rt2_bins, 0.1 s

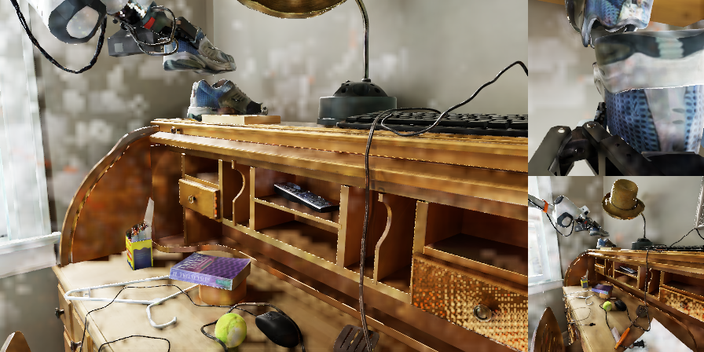R 874 85 610, 93 14 -33, -16 99 -1, 71. Camera 236 -655 453, 78 59 -18, 61 -80 1

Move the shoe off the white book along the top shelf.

0 130 137 127 127 127 128 158
